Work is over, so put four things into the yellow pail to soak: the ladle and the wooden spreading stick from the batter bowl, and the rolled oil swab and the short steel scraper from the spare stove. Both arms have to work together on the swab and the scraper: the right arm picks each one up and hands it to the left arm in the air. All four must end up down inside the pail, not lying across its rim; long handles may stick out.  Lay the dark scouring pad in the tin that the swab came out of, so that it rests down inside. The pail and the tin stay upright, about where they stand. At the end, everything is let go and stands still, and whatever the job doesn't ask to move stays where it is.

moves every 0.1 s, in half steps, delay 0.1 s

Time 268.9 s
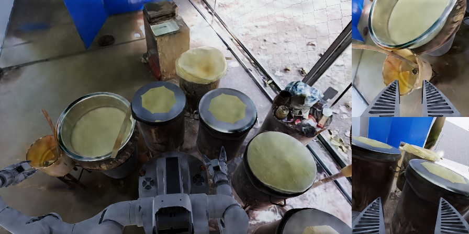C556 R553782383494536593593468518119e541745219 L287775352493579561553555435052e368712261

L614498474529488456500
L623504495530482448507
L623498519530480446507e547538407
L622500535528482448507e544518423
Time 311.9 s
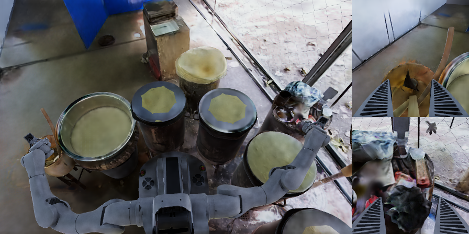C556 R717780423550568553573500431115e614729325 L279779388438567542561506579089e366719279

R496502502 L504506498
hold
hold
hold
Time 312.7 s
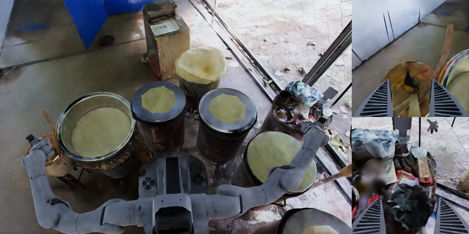C556 R717781423550568554573500432115e613730327 L279779388439567542561506579089e366721279

R506500504498500500494
R501498510502498500487
R503500508502498500490
R504500504500500500470
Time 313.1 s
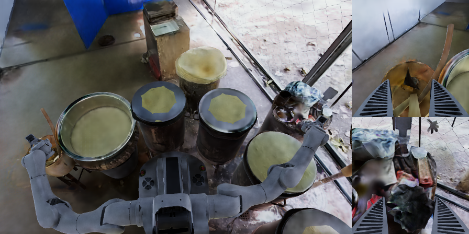C556 R717781424550569553573499432101e613729328 L279779388439567542561506579089e366721279

R502496504500500500475
R500500502500500500479
R500504500500500500479
R500504500500500500479
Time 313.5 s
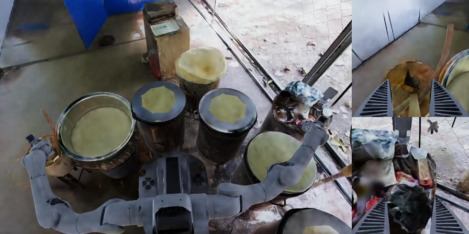C556 R718780424550568553573499432096e612728330 L279779388439567542561506579089e366721279

hold
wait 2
R500486502
R500472502
R500436500
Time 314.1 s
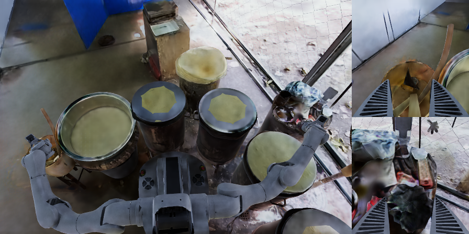C556 R718779425550568553573500432096e612726330 L279779388439567542561506579089e366721279

R500404498
R457408533502496500490
R415430564504492500490
R390470578502488500490
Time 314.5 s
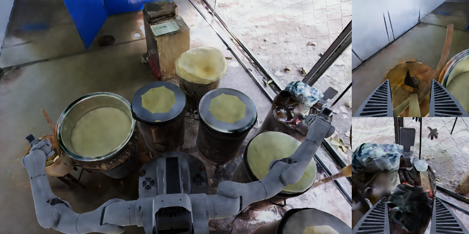C556 R710761430549567555574500433096e612723333 L279779388439567542561506579089e366721279

R384498578498488498490
R382512582498490500490e463544535
R380518583500488500490e459542539
R411544562502490500490
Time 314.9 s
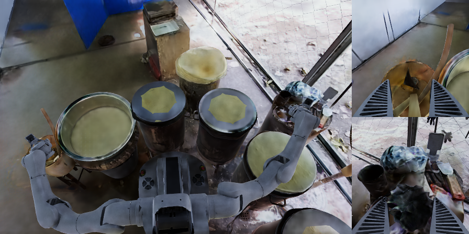C556 R688761446546567558579499438096e607730337 L279779388439567542561506579089e366721279

R445574536
R477578512
R490566505
R500542502
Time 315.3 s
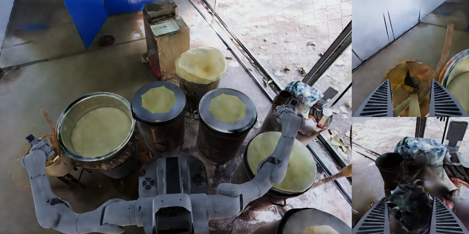C556 R681775451545567559580500440096e604737337 L279779388439567542561506579089e366721279

R502526500e509506483
R502510498e511500487
R511500493
R504498498
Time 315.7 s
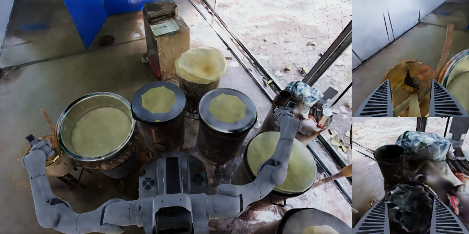C556 R681778451544567560580500440096e604739335 L279779388439567542561506579089e366721279

hold
hold
R502500500500500500514
R500500500500500500514
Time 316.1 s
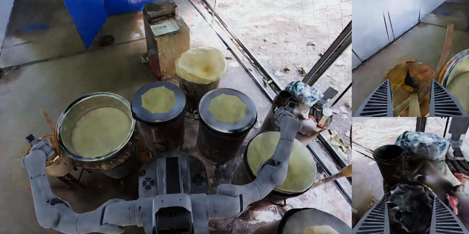C556 R681778451545567559580500440097e605739335 L279779388439567542561506579089e366721279

R496492498500500500512
R494486496
R489472483
R484462475e518498473
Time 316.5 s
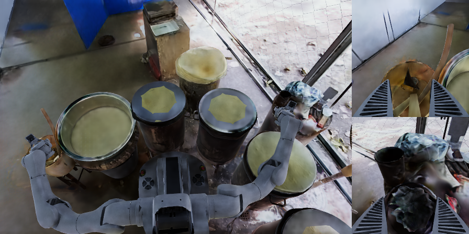C556 R680775450545567560580500440107e605739334 L279779388439567542561506579089e366721279

R475444462502498498500e523504462
R478424448503500492500
R468428446503500492500
R459434451504498494500e515514457
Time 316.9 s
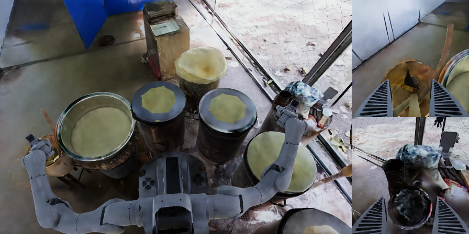C556 R676760443546564562580501439107e608740328 L279779388439567542561506579089e366721279

R469456464504498494500e521506453
R490470471503500492500
R497488486
R500498494
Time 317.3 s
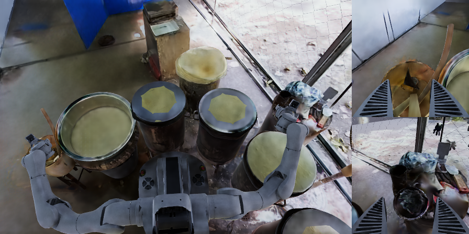C556 R670751436548560564580500440107e611741322 L279779388439567542561506579089e366721279

hold
hold
hold
hold
hold
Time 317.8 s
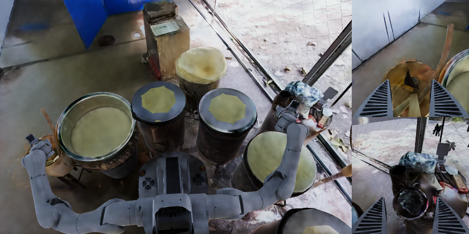C556 R670751436548560564580500440107e611742322 L279779388439567542561506579089e366721279

hold
hold
hold
hold
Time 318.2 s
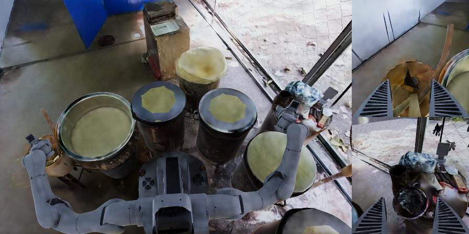C556 R670751436548560564580500440107e611742322 L279779388439567542561506579089e366721279

hold
hold
hold
hold
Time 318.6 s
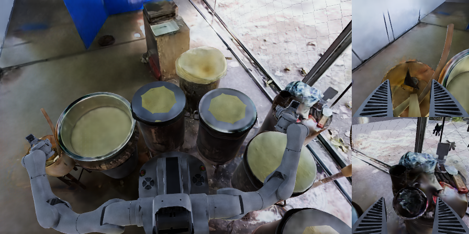C556 R670751436548560564580500440107e611742322 L279779388439567542561506579089e366721279

done
